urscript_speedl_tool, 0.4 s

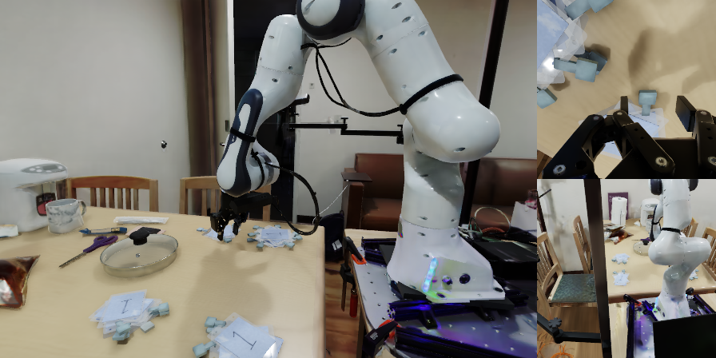R -131 386 833, -16 97 18, -72 1 -69, 57. Camera 417, 0 23 97, 100 -1 0

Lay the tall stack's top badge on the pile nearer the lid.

speedl(in_tool([0.161, 0.147, -0.077, -0.01, 0.13, -0.25]), a=5)
rq_move(0)
